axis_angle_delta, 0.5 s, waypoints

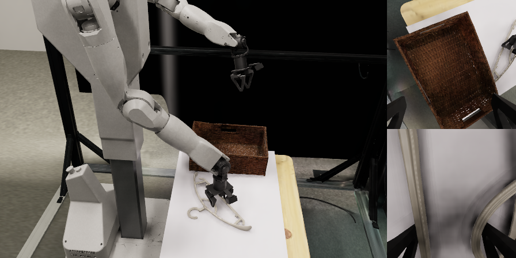R 455 -163 15, 0 0 -100, -80 -60 0, 66. L 548 248 376, 21 -38 -90, -41 -87 27, 89. Base. Camera 463 -1437 1277, -8 82 -56, 100 9 0

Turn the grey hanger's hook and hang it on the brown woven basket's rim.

right position: 0.7 -0.1 1.9; rotation: -0.51 -0.61 0.61 1.1; gripper: 5.9
left position: 0.0 0.0 0.0
base: 0.0 0.0 0.0
